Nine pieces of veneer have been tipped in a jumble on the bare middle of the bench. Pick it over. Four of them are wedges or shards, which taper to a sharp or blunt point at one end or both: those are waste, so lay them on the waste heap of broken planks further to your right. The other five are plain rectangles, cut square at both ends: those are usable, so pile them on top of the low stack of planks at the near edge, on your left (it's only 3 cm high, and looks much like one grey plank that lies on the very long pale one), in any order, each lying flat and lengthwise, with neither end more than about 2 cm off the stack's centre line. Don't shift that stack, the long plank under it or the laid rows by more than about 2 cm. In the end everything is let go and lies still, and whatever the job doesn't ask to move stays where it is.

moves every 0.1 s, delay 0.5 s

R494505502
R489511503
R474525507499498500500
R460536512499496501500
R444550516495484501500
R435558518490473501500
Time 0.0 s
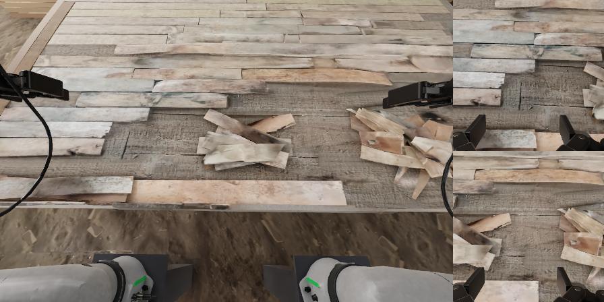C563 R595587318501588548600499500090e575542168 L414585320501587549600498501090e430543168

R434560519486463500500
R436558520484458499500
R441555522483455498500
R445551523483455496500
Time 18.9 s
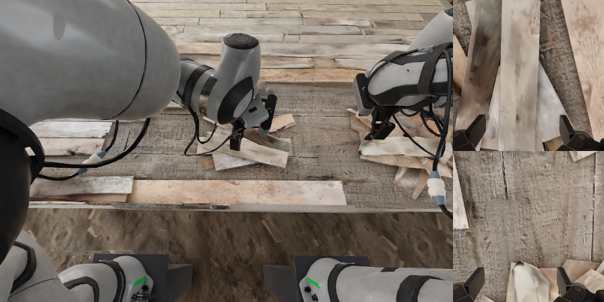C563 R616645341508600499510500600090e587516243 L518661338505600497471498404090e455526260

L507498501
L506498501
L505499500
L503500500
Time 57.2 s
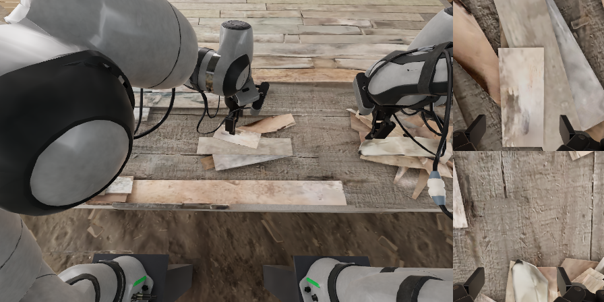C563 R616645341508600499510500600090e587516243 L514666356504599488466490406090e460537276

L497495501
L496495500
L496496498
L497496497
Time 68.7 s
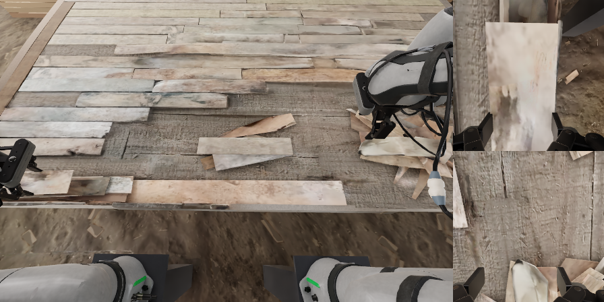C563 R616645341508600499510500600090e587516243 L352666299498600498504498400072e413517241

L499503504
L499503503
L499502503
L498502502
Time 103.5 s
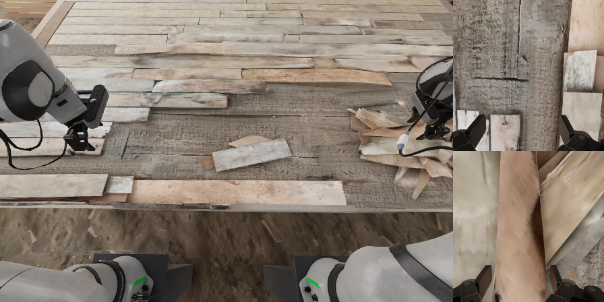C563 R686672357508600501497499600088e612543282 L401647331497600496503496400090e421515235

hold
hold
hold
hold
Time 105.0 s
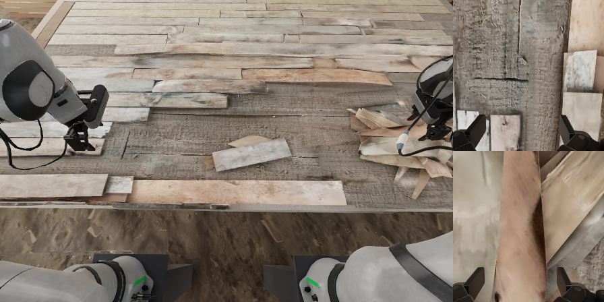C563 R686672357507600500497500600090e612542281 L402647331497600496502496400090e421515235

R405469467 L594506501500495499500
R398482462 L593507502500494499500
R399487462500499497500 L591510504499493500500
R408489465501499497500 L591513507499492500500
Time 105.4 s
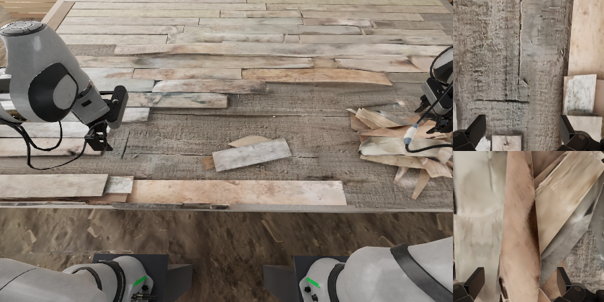C563 R682657358505600501498499600090e608536276 L420649332498600496503496400090e423515236

R415489468502499497500 L592514510498492500500
R430489472502499497500 L594516512498492500500
R442490477502499496500 L596517512498493500500
R459492482503499496500 L597517513498493500500
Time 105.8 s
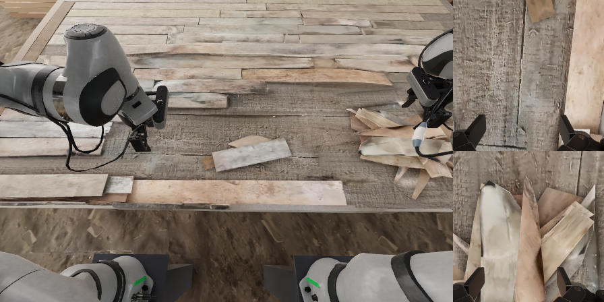C563 R654649352504600498498502600090e597525264 L449649331500600498507498400090e428515238

R472494487503499496500 L598518512498493500500
R485496491503499497500 L599518512497493499500
R494497493502499497500 L599519511497493499500
R498497496502499497500 L591525510497495500500
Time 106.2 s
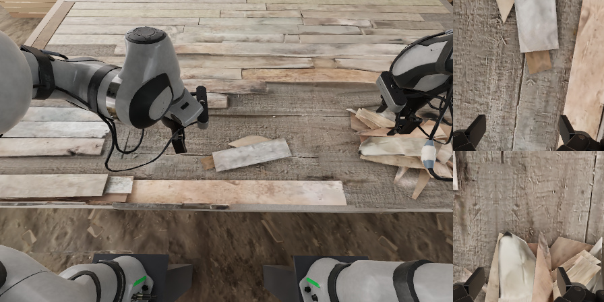C563 R631646345504600498498502600090e590519252 L476650332501600498513498401090e435516244

R499498497502499496500 L583531508496495501500
R499498497502499496500 L561540506496497501500
R499498497502499496500 L541547506497498502500
R497497497502499497500 L522544506497498502500
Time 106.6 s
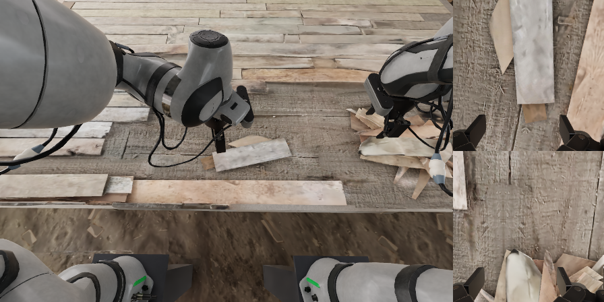C563 R624645342504600498498502600090e587517247 L505653333503600499518499402090e445520254

R497497498 L511537507
R498497498 L506524507
L504514506
L503507506
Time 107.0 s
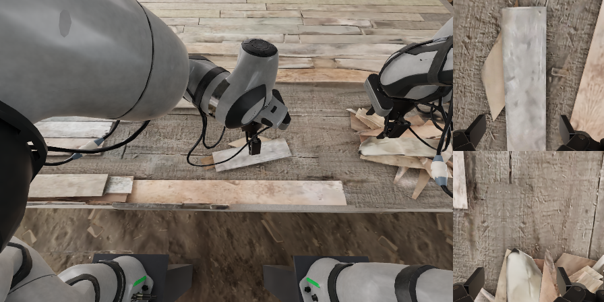C563 R624646342506600499498501600090e587517246 L526660333504600497520496402090e455526263

L503505505
R501502502 L502506504
R501502502 L502506504
R501502502 L501507503
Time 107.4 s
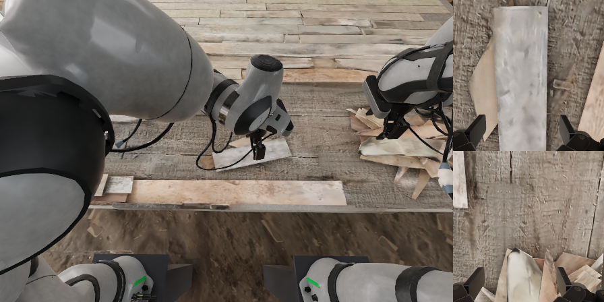C563 R623644341508600501497500600090e587516244 L528668334503600495521495402090e459531268

R501502502 L502506503
R501502502 L501505502
R501502502 L501503501
R501502502
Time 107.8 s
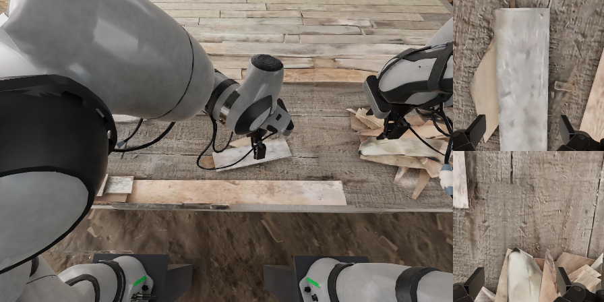C563 R623644341508600501497499600090e587516244 L528668335503600496522495402090e460531268

R501502502 L499498499
R501502502 L499497499
R501502502 L499497498
R501502502 L498498498
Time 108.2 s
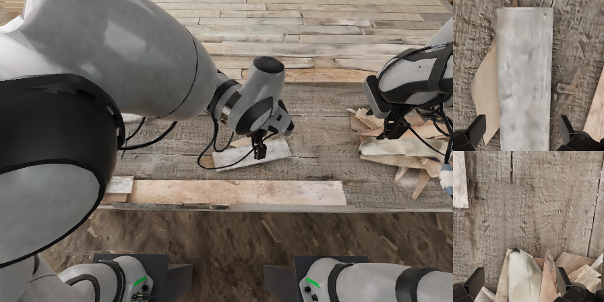C563 R623644341508600501497499600090e587516244 L528670335503600496522495403090e460532269

R501501502 L498498498
R501500502 L498498498
L498498498
L498498498
L498498499
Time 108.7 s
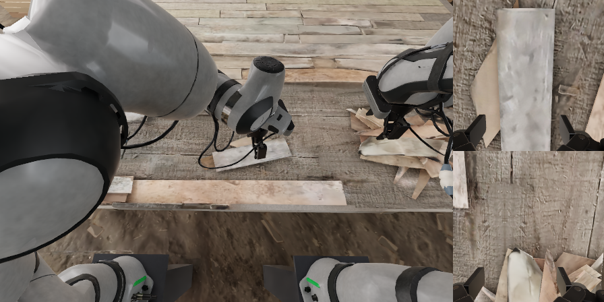C563 R623645341508600501497500600090e587516244 L529670336503600496522495403090e460533270

L498498499
L499497499
L499497499
L499498499
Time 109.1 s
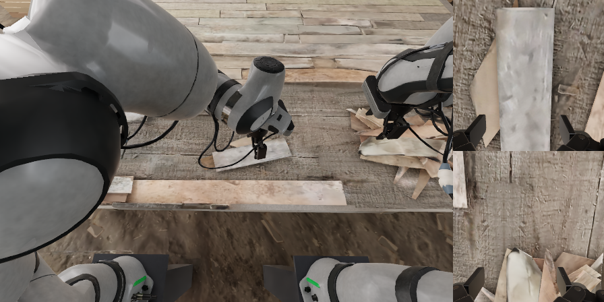C563 R623645342508600501497500600090e587516244 L529670336502600495522495403090e460533270

L499498499
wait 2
L499501499
L499501499
L499507499501500500500
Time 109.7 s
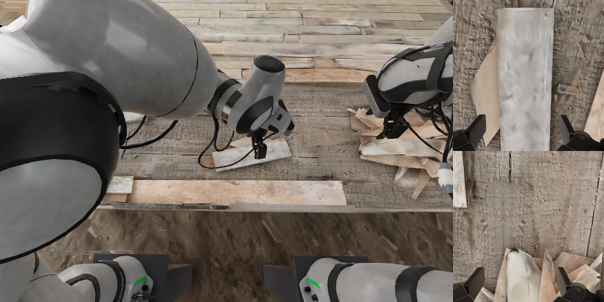C563 R624645342508600501497500600090e587516245 L529670336502600496522495403090e460533270

L499512499
L500522500503500501500
L502531501504499501500
L504534503504499500500
L506536504504500500500
L506532506
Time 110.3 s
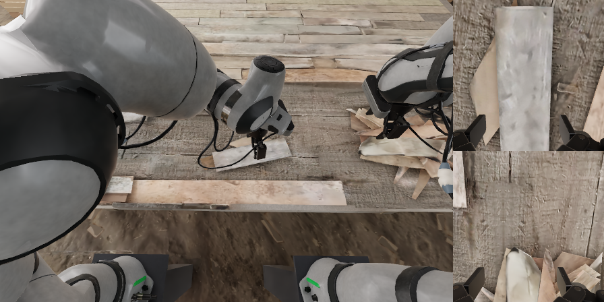C563 R624645342508600501497500600090e587516245 L528670335502600495522495403090e460533270

L506526507
L506520507
L506516508
L506514508
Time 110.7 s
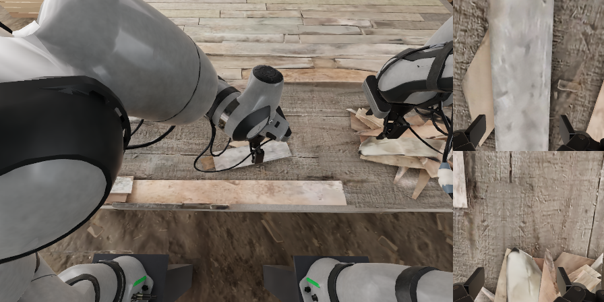C563 R624645342508600500497500600090e587516245 L527675333500600497522497403090e461533270

L506514508
L506514508
L506514508
L506513508
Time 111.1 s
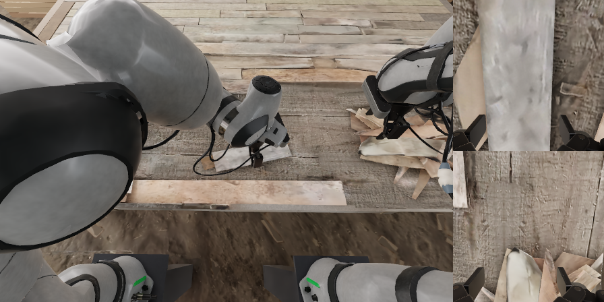C563 R623645342508600500497500600090e587516245 L526680333500600498522498402090e463536272

L506513508
L507512508
L507512508
L506511507
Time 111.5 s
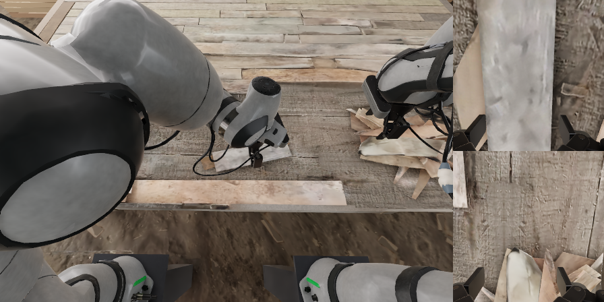C563 R623645342508600500497500600090e587516245 L526681333500600498522498402090e463536273

L505508506
L504504505
L503500503
L501498502500499500479
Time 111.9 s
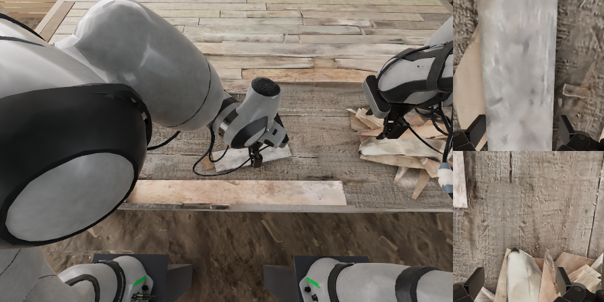C563 R624645342508600500497500600090e587516245 L527682334500600499522499402090e464537273

L499497500500499500479
L498497499499500500480
L495502497499500501489
L496502496499500501489
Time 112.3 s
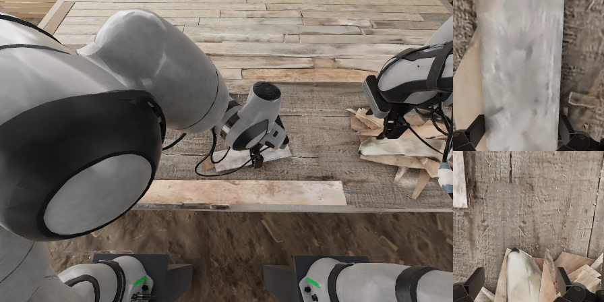C563 R624645342508600500497500600090e587516245 L528685335501600500522500402090e466539274

L496500496499500500489
L497500497
L497500497
L497500497
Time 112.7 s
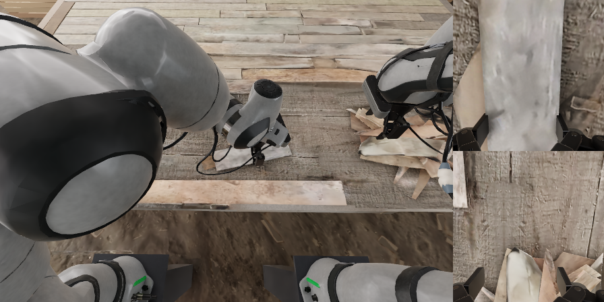C563 R624645342508600500497500600090e587516245 L529684336501600501523500403080e466539274

L497500497
L497494497
L497487497
L497475497
L497464497
L499461498
L500462497
L501471496
L501480495
L502487495
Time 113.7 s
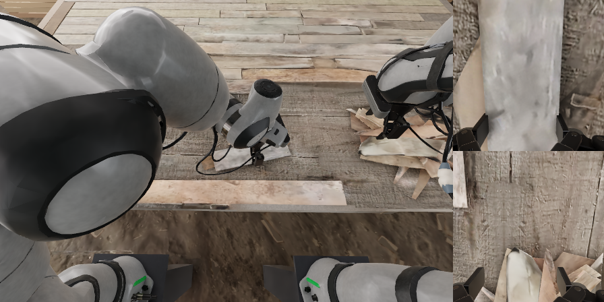C563 R624645342508600500497500600090e587516245 L528682336500600500523500403080e465538273

L503490496
L503491496
L504490497
L503490498
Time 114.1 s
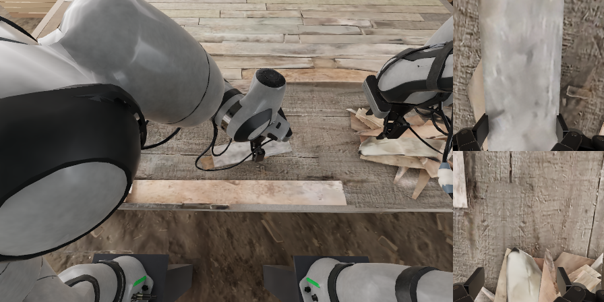C563 R624645342508600500497500600090e587516245 L527675336499600500523501403080e463535271

L502492498
L500494498
L500498498
hold
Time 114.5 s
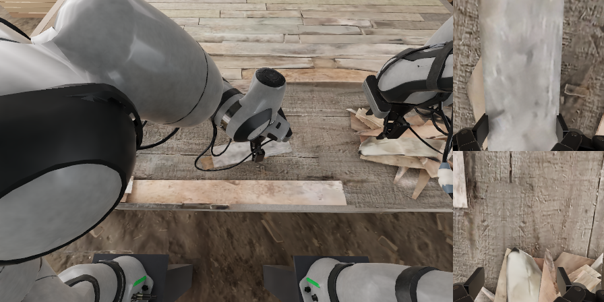C563 R624645342508600500497500600090e587516245 L528675336500600500523500403080e462534270

L500502499
L501502500
L501502501
L501501501
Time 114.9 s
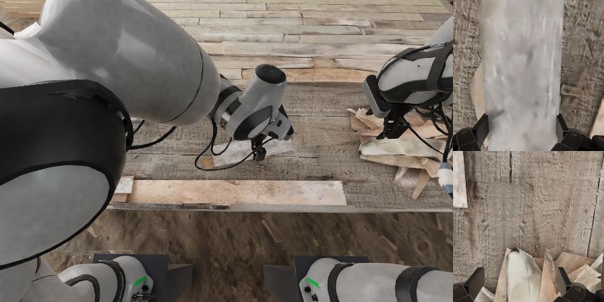C563 R624645342508600500497500600090e587516244 L528672335501600500523500403080e461533270

L501501501
L501501501
L501501501
L501501501
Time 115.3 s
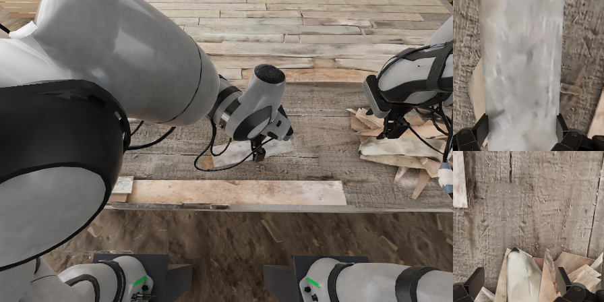C563 R624645342508600500497500600090e587516244 L528672335501600500523499403080e461532269

L501501501
L501501501
L501501501
L501501501
L501501501
L501501501
L501493501
L501485501
L495466500
L489448498
L463443492
L439445486500501501490
L416462478500502501490
L402478473499502501490
L398489470499503501490
L399494470500503501490
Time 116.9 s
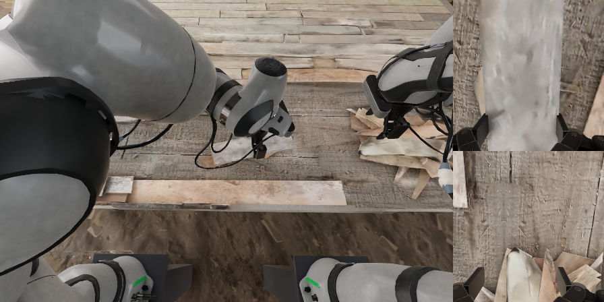C563 R624645342508600500497500600090e587516244 L527664336501600500522499403080e457529265

L403495472502503500490
L406494473502503499490
L408493474502503499490
L409492475502504499490
